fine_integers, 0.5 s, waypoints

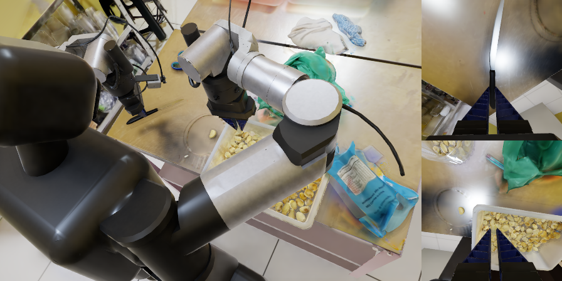R 322 -109 102, -1 0 -100, 23 -97 -1, 13. L 276 251 44, 0 0 -100, -69 -73 0, 14. Camera 29 -436 814, 27 46 -85, 48 -83 -29
32162,-10946,10179,-31147,-3684,70,1319,27635,25059,4411,-29193,11581,-51,1378

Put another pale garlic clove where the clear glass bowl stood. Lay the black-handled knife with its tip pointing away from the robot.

32332,-11102,10177,-31204,-3679,4,0,28703,15752,4461,-31273,2554,-48,0
